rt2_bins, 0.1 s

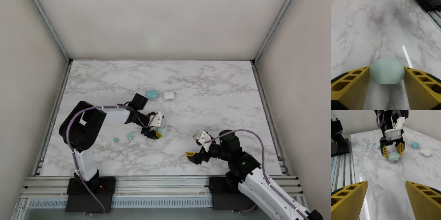R 150 -123 114, 40 79 -47, 89 -45 0, 79. L 256 4 40, -12 -77 -63, -98 20 -5, 60. Camera -164 1 956, 50 -1 -86, -1 -100 1

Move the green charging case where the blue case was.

0 128 128 128 128 128 128 42 128 128 125 128 128 128 102
